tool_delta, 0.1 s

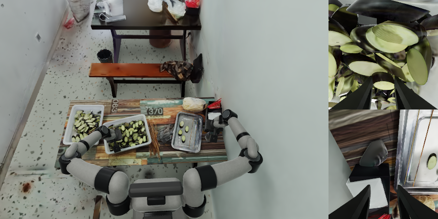R 324 1126 506, 1 100 9, -98 0 20, 35. L -326 1235 486, -5 98 17, -94 0 -33, 28. Camera 1310, 1 86 51, 100 -1 0

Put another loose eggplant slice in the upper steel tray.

R500500500500500500501 L498500491500500500493
